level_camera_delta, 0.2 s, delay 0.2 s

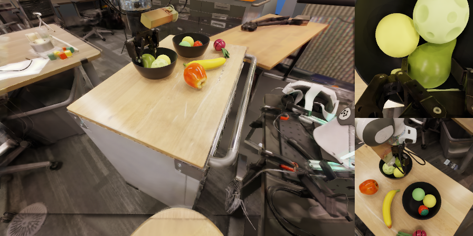R -120 264 532, 2 100 1, -54 2 -84, 67. Camera 305, -1 74 67, 100 2 0

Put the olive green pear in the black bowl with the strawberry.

R499495498500502503460
